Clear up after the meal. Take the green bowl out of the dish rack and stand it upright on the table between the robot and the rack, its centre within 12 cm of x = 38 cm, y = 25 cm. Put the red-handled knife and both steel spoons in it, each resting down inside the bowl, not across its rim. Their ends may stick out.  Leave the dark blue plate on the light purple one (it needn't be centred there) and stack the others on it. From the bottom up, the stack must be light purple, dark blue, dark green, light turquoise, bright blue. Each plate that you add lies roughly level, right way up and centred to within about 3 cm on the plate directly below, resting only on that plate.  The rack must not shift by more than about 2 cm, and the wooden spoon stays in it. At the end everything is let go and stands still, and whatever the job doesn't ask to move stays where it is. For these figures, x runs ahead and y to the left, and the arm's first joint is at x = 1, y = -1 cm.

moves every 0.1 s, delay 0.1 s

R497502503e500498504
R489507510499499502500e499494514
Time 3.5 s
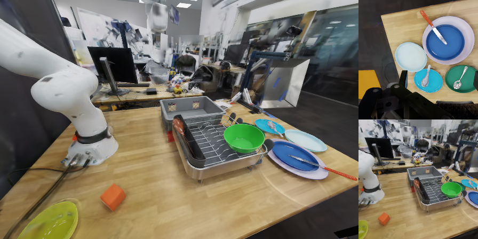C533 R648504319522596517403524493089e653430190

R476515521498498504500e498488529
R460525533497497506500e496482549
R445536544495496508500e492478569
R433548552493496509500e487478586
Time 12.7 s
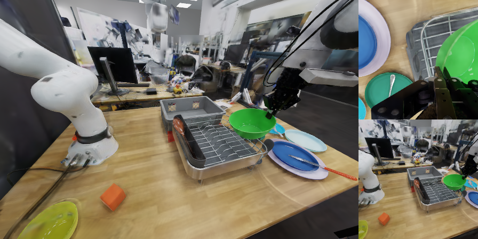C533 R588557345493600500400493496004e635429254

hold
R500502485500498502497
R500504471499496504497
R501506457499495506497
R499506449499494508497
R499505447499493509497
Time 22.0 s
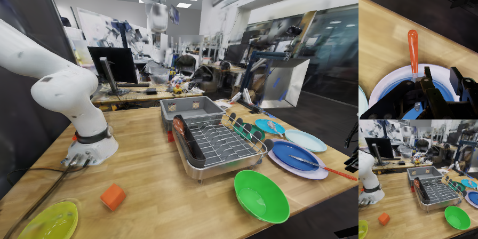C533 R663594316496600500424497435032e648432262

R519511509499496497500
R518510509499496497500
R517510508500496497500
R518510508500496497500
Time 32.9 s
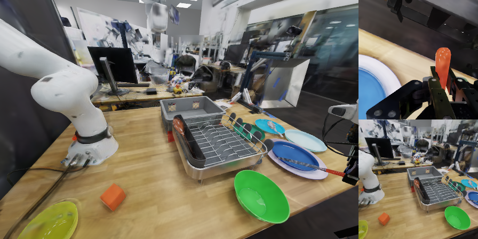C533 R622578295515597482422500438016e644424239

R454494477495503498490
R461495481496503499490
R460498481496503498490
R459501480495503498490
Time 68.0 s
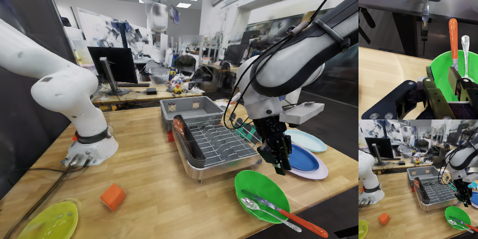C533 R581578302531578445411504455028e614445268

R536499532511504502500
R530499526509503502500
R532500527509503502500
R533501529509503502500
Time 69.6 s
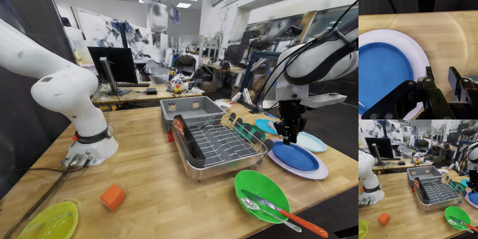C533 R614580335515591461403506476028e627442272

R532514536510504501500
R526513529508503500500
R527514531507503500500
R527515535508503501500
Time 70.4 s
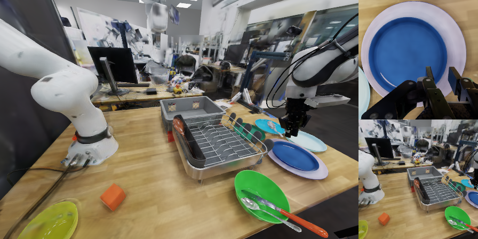C533 R631585350511595472401507486028e632445278

R526518543509505502500
R521516535507503502500
R522517536507504502500
R523517539508504502500
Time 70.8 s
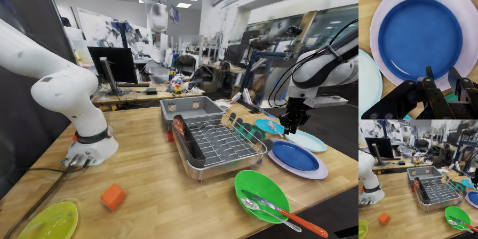C533 R638588359508597477401506491028e634448281

R526518543509505502500
R522516536507503502500
R523517537507504502500
R524518540508504502500
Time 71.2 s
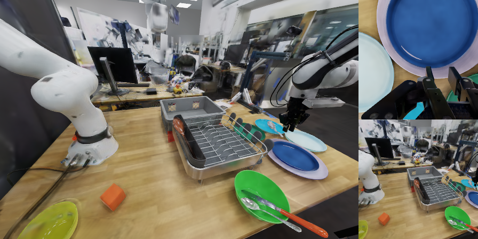C533 R644591368505598483400505497028e637452286

R526519544509505502500
R520517536507503501500
R521517537507504501500
R519517538508504502500
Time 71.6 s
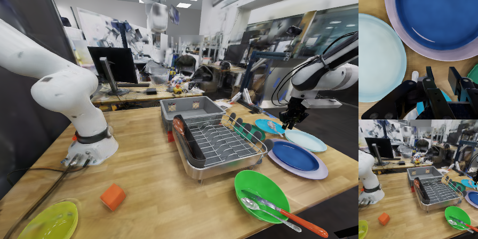C533 R652594376504599488400504502028e640457290

R518516538508504502500
R518515535507503502500
R513514529506502502500
R510513526505502502500
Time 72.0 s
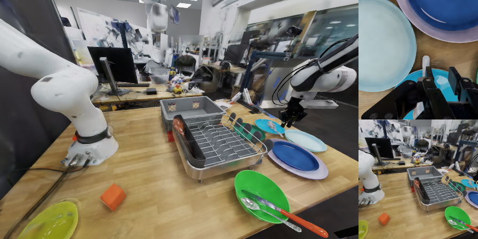C533 R657596384502600493400503507028e642461293

R508511523505501501500
R507510521505501501500
R506509520505501501500
R506509518504501501500
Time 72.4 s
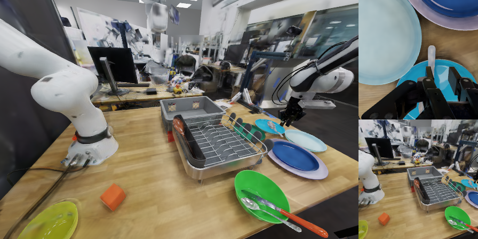C533 R660597389502600496400502509028e644464295

R506509517504501501500
R506509517504501501500
R505509515504501501500
R504509513504500501500
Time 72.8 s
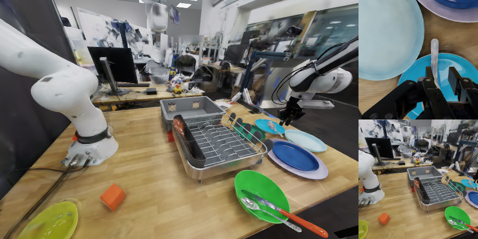C533 R661598391501600497400502510028e644466296

R502508511503500501500
R501507509503500501500
R501507509503500501500
R501506508503500501500
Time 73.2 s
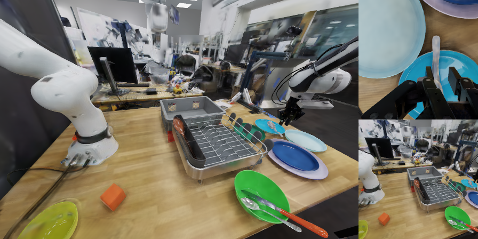C533 R662598392501600498401501510028e645467297

R502506506
R502505504
R501502502
hold
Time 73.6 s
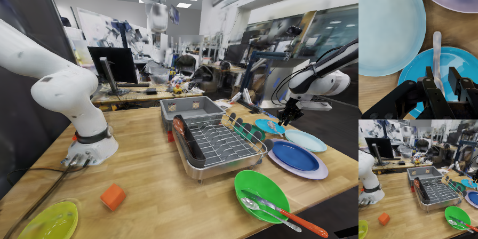C533 R662600394500600500401500510028e646468297

hold
hold
hold
hold
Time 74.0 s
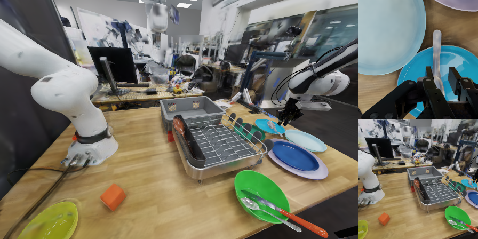C533 R662600394500600501401500510028e646469298

hold
R499511500
R498521501
R498528501
R499530502
R501527503
R501521504
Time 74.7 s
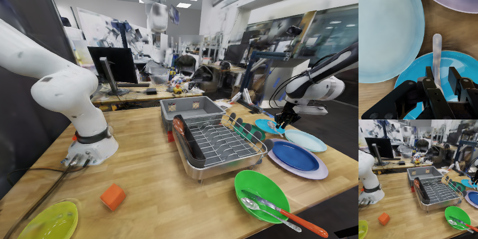C533 R661607394500600500401500510028e646472299

R501516505
R501513505
R501509505
R501509504
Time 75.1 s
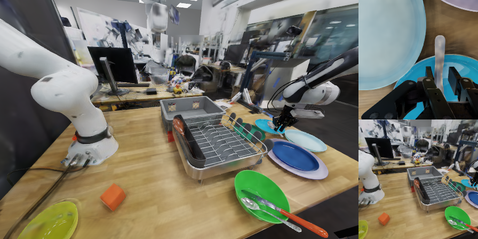C533 R662611394501600500401501510028e646476300

R501510503
R500511503
R500509502
R500507503
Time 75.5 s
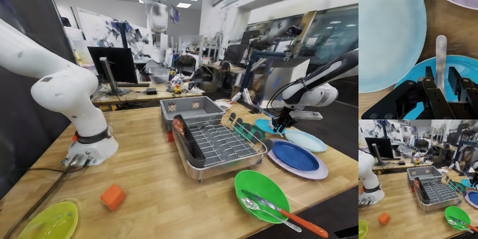C533 R662614394501600500401501510028e646477301

R501504503
R501502503
R501502502
R501502502
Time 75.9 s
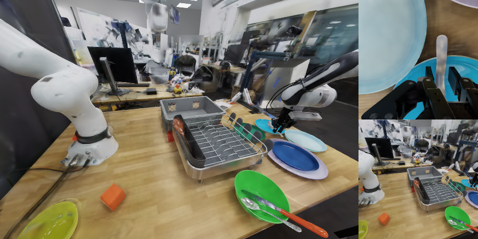C533 R662614394501600500401501510028e646478301

R500502501
hold
hold
hold
hold
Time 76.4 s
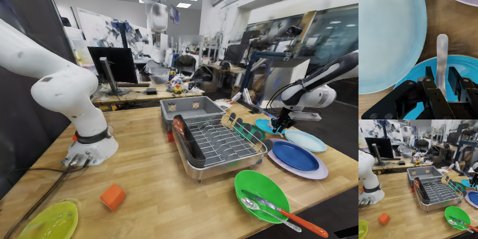C533 R662615395500600500401500510028e646479302

hold
R500500500500500500473
R500500500500500500473
R500500500500500500476
R500500500500500500486
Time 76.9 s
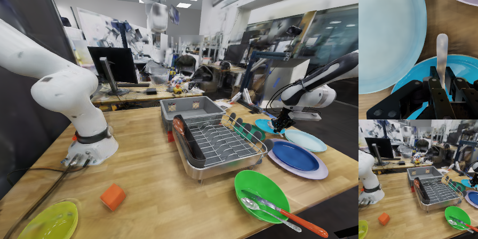C533 R662615395500600500401500510014e646479302

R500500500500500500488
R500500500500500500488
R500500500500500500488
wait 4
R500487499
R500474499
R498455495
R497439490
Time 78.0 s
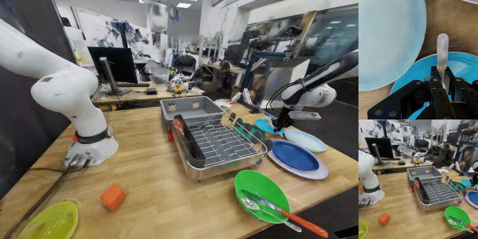C533 R662613396500600502401500510013e646478301

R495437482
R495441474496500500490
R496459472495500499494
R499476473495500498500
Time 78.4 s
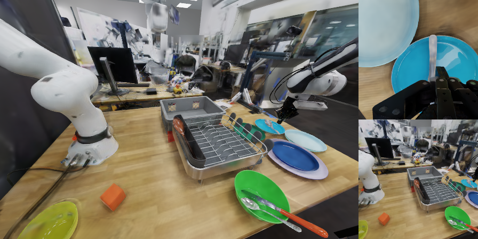C533 R660598398498600504401498511000e646469298

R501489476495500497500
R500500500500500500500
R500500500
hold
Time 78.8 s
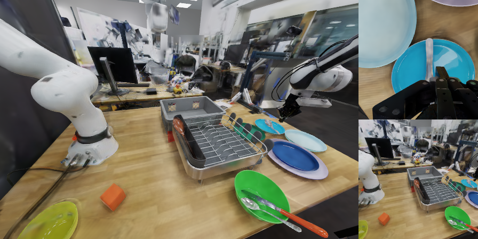C533 R659595396498600504401497511000e646465296

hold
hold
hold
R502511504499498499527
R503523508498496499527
